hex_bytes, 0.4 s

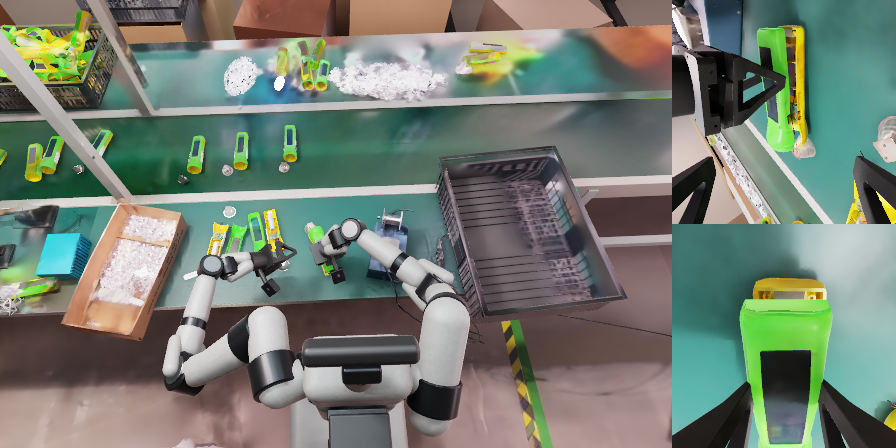R -42 1252 574, -10 97 22, -93 -1 -37, 40. L -164 1178 531, 71 60 36, -61 79 -12, 86. Camera 1303, -1 87 48, 100 1 0

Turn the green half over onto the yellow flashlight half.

8137E68478077FA7FDFFF80080080080080080006D
